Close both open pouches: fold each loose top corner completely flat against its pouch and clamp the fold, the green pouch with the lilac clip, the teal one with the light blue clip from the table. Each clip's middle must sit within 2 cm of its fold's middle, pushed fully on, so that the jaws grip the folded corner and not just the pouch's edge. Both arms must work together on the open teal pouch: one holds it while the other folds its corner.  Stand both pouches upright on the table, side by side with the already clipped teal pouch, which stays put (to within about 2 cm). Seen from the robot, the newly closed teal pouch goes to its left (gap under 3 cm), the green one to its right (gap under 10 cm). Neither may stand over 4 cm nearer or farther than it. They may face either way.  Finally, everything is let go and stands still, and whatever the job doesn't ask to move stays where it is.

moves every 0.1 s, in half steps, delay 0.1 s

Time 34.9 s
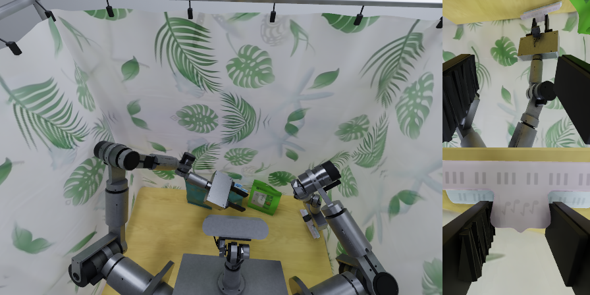C550 R617769352529595508473499596041e563637326 L524714349587543477526497596058e429622340

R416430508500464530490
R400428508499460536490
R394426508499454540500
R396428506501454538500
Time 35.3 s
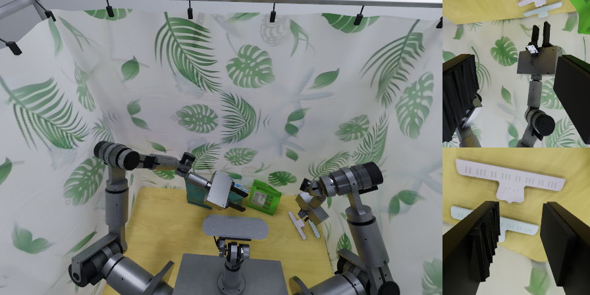C550 R597755353500599511445490583032e575620316 L524714349587543477526497596058e429622340

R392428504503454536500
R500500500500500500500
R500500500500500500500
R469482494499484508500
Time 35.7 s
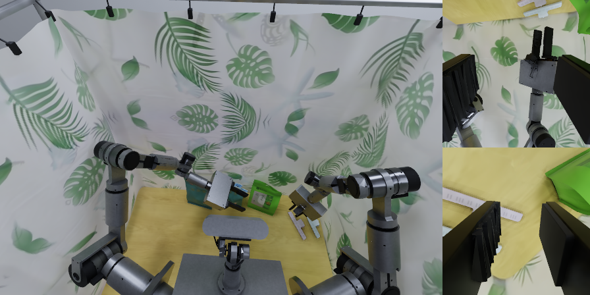C550 R586749352486599509434484573031e584612311 L524714349587543477526497596058e429622340

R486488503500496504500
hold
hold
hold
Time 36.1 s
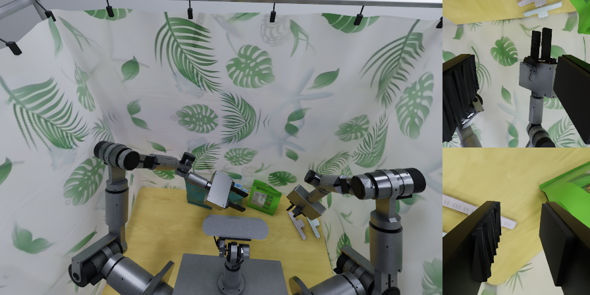C550 R584747353484598510433481571031e586612311 L524714349587543477526497596058e430623340

hold
R512512499498506498531 L510510501504504496500
R526524500496514498531 L520518504508510493500
R550546500490528495508 L531530506509514491500
R570566499485538491500 L537536505513516489500
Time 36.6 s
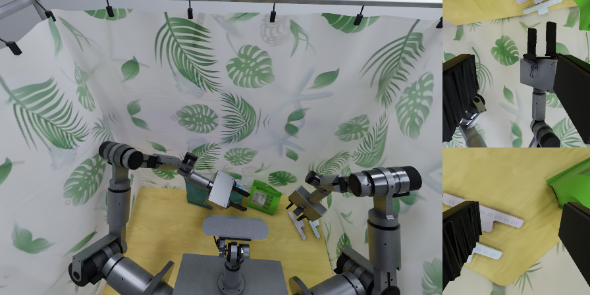C550 R590752353487599508441486579062e585616317 L529717351588540474532491594058e432628344

R576572496485538489500 L530532504511514491500
R578574496485540489500e490570573 L524526502508512493500
R556554494487528493500e490556553 L512514501504506496500
R538536495492516495500 L502506500
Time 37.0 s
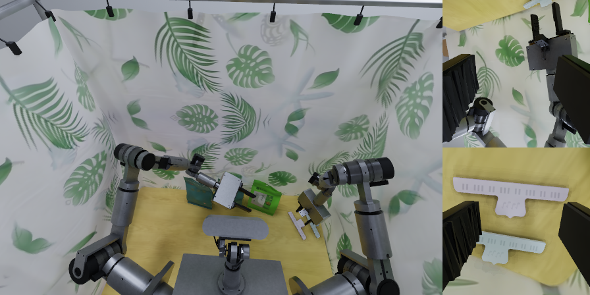C550 R605766352496600500464498593062e585626329 L534723351588537469539483590058e436635348

R518518499498508496500
R506504498
hold
hold
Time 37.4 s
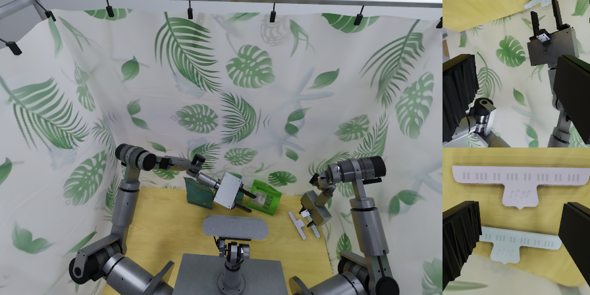C550 R607768352497600499467500594062e584630333 L534723351588537469539482590058e437636349

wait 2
R500506500
R498510500
R498516498
R498524498
R500530496
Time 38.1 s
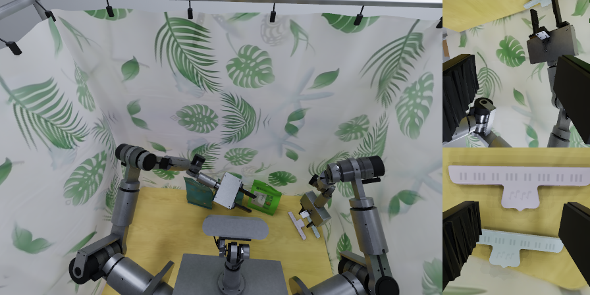C550 R607771352497600499467499595062e585632335 L534723351588537469539482590058e437636349

R500534496
R498530496
R498526498
R498524498
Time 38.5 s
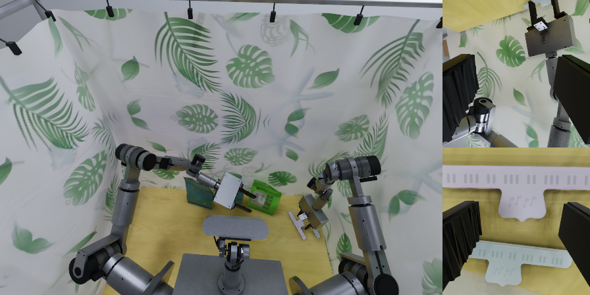C550 R607778352497600499467499595062e587636338 L534723351588537469539482590058e437636349

R500520498
R500518498
R498516498
R498510500
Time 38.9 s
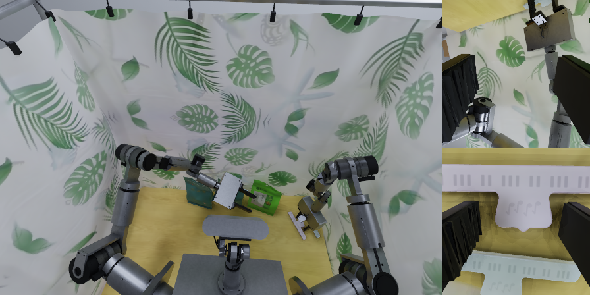C550 R607782352497600499467500595062e588639341 L534723351588537469539482590058e437636349

R500506500
hold
hold
hold
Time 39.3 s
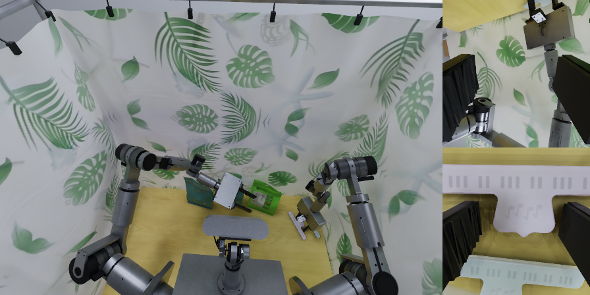C550 R607783352497600499467500595062e589640341 L534723351588537469539482590058e437636349

hold
R500500500500500500471
R500500500500500500471
R500500500498500500491
R500500500498500500493
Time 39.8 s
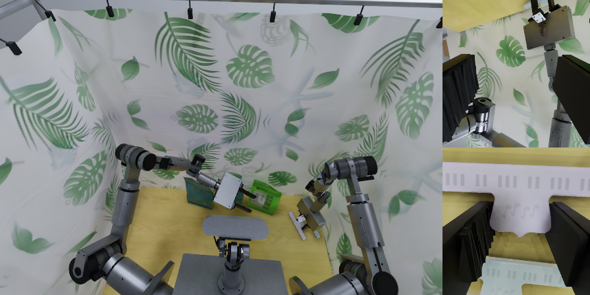C550 R606783352496600499468500595041e589640341 L534723351588537469539482590058e437636349

R500500500500500500493
R500500500500500500493
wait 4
R500492500
R498482500
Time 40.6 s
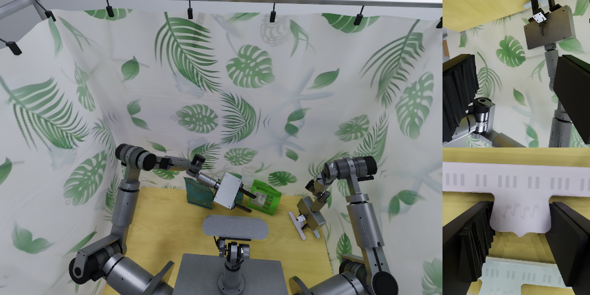C550 R607782352497600499468500595041e588638340 L534723351588537469539482590058e437636349

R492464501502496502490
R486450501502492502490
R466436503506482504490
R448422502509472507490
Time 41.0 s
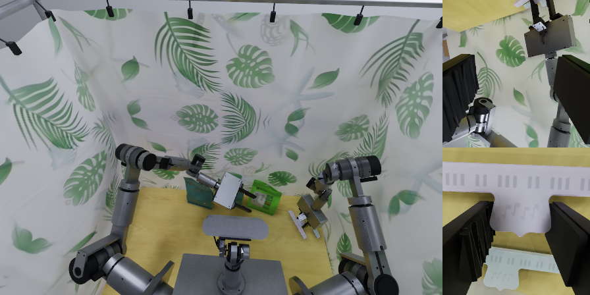C550 R603772351495600500461498592040e585631333 L534723351588537469539482590058e437636349

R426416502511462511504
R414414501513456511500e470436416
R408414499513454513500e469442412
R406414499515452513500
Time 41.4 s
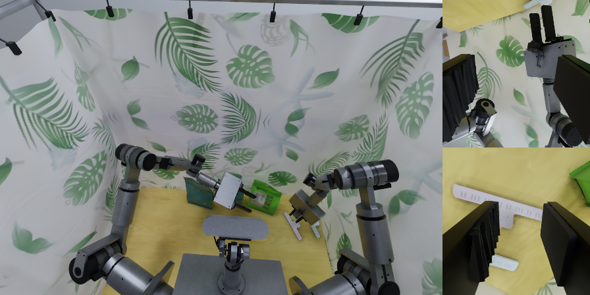C550 R585754351485599505435487575033e581619320 L534723351588537469539482590058e437636349

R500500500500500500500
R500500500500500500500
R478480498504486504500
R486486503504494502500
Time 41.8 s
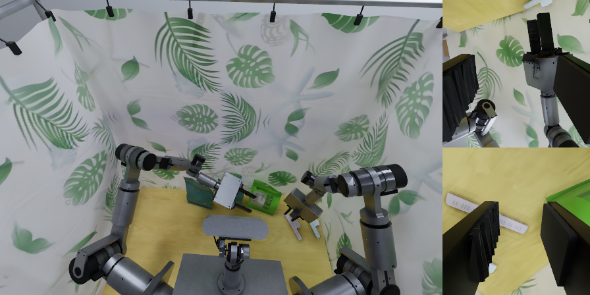C550 R580750351482598507428482567033e580615314 L534723351588537469539482590058e437636349

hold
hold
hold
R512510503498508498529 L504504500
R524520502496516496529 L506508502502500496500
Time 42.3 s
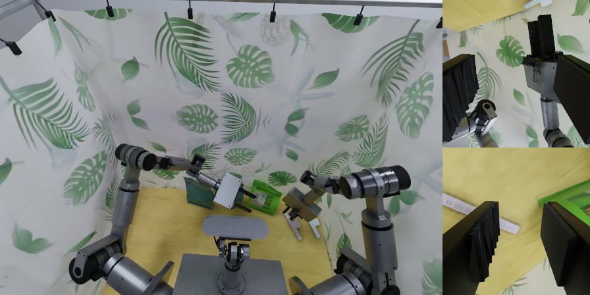C550 R581750350483598506430483569056e580616314 L534723351588537469539483590058e437637349

R546540502491530493506 L508514501504500494500
R566556503487542489500 L512518499504498496500
R574562502487544487500 L510514499504498496500
R574562500487544489500 L508512499
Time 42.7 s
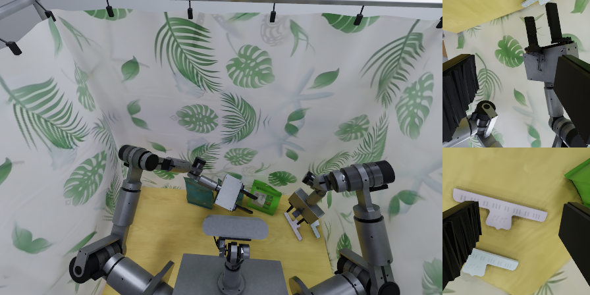C550 R593761351491600502451494587063e578623323 L536726351589534470538478590058e438640351

R552546498489532493500 L504506500
R534530497494520494500e484538527
R516514499498510496500e483522511
R506504500
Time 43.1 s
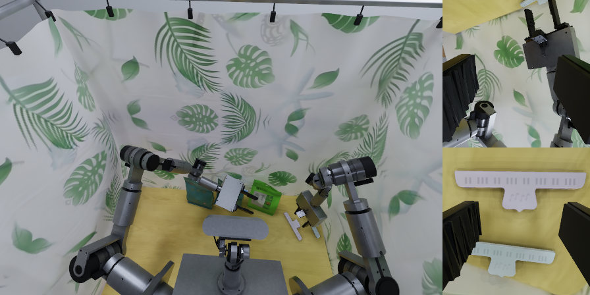C550 R602768351496600498467500595063e577630330 L536726351589534470538478590058e438641351

hold
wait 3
R498504500
R498510500
R500518498
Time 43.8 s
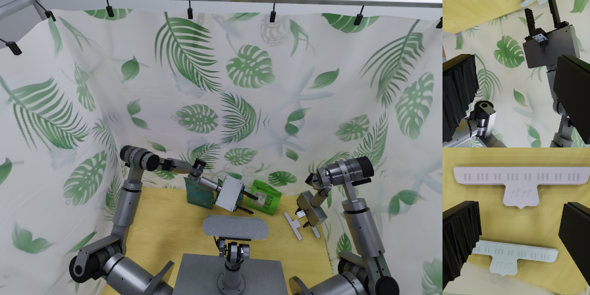C550 R602769351496600498468500595063e577632331 L536726351589534470538478590058e438641351

R498524498
R498530498500498500500
R498534498
R498530496
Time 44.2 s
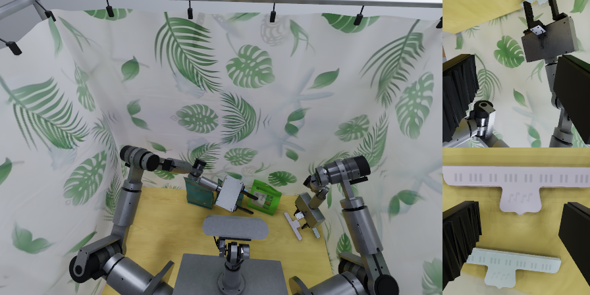C550 R601775351496600499466500594063e578635334 L536726351589534470538478590058e438641351

R498528496
R498524498
R498520498
R500516500
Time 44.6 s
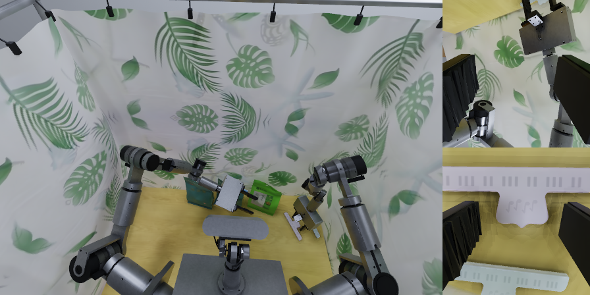C550 R601780351496600499467500594063e579639338 L536726351589534470538478590058e438641351

R500514500
R500510498
R498508498
Re492508501
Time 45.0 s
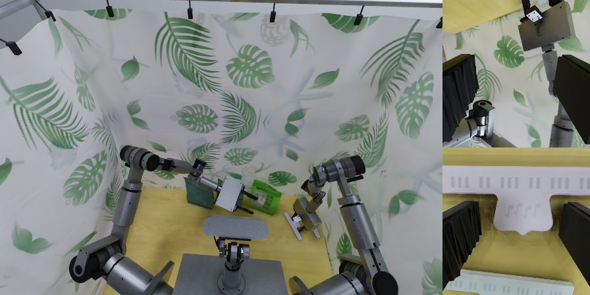C550 R601782351496600499467500594063e580641339 L536726351589534470538478590058e438641351

hold
hold
hold
hold
